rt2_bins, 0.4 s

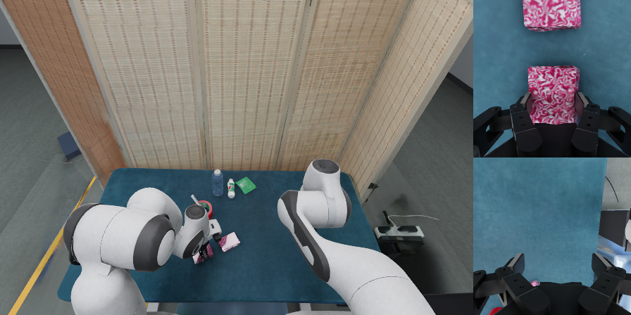R 328 -253 303, 0 -3 -100, -100 -1 0, 85. L 356 134 25, -1 1 -100, -91 -41 0, 53. Camera -113 8 1100, 71 -2 -71, -1 -100 2

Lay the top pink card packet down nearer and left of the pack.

0 128 128 128 128 128 128 0 128 128 128 128 128 128 214
